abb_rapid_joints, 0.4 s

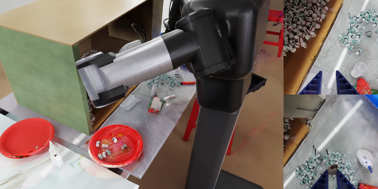R joints 97 -126 -83 -135 -67 52 28, 293 -276 127, 25 1 -97, -73 -66 -19, 13. L joints -62 53 -80 -129 26 49 45, 312 -36 117, 35 -60 -71, -89 -46 -5, 21. Camera -149 772 747, 39 -68 -62, -87 -50 0
T_ROB_R: MoveAbsJ [96.7,-125.7,-83.3,-134.8,-67.0,51.5,28.1], vmax, fine, tool0;
T_ROB_R: g_MoveTo 13.0;
T_ROB_L: MoveAbsJ [-62.1,53.1,-80.1,-129.1,25.7,48.6,45.0], vmax, fine, tool0;
T_ROB_L: g_MoveTo 21.3;

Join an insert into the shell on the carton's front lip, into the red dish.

T_ROB_R: MoveAbsJ [95.4,-125.1,-83.3,-135.0,-70.1,53.4,22.0], vmax, fine, tool0;
T_ROB_R: g_MoveTo 0.0;
T_ROB_L: MoveAbsJ [-65.0,46.8,-79.3,-125.6,31.2,53.5,46.3], vmax, fine, tool0;
T_ROB_L: g_MoveTo 20.5;
